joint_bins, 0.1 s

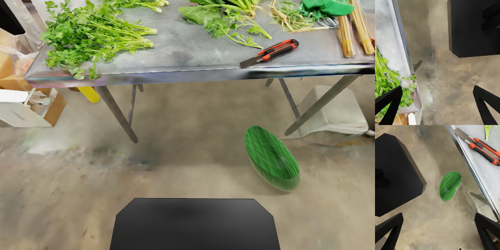R joints -134 70 116 -116 -112 17 83, 436 -274 207, 13 23 -96, 88 -48 0, 99. L joints 126 -53 -108 108 117 -42 -86, 440 199 227, -2 -17 -98, -100 8 0, 99. Torso joints 220. Base. Camera 220 24 318, 50 1 -86, 1 -100 0

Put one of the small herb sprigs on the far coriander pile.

128 128 128 128 128 128 128 253 128 128 128 128 128 128 128 253 128 132 128 128
